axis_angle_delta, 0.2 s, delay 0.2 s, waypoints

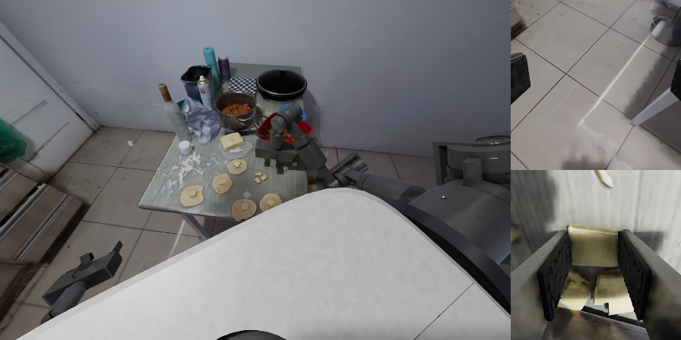R 483 -351 15, 16 -13 -98, 61 79 0, 30. L 436 431 -24, 76 0 -65, 0 -100 0, 94. Base. Head -27 55. Camera 55 -30 715, 51 -26 -82, -46 -89 0

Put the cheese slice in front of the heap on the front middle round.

right position: -1.8 0.9 2.0; rotation: 0.68 -0.70 -0.23 0.4; gripper: 2.6
left position: 0.1 0.0 0.0; rotation: 0.26 -0.96 0.11 0.2
base: 0.0 0.0 0.0
head: 0.2 -0.1
